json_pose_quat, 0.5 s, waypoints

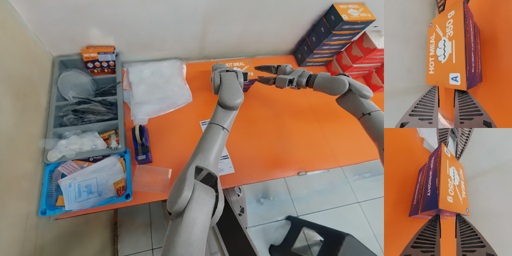R 563 -332 108, 72 44 -54, 63 -8 77, 35. L 587 -141 118, 64 -29 -71, -73 8 -68, 36. Base. Camera 103 181 774, 35 -18 -92, -27 -96 9
{"right": {"position": [0.563, -0.332, 0.108], "rotation": [0.146, 0.575, 0.664, 0.456], "gripper": 0.035}, "left": {"position": [0.587, -0.141, 0.118], "rotation": [0.167, -0.587, 0.716, -0.338], "gripper": 0.036}, "base": [0.000, 0.000, 0.000]}

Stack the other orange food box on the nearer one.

{"right": {"position": [0.568, -0.324, 0.100], "rotation": [0.143, 0.564, 0.665, 0.468], "gripper": 0.036}, "left": {"position": [0.586, -0.150, 0.104], "rotation": [0.163, -0.581, 0.720, -0.342]}}
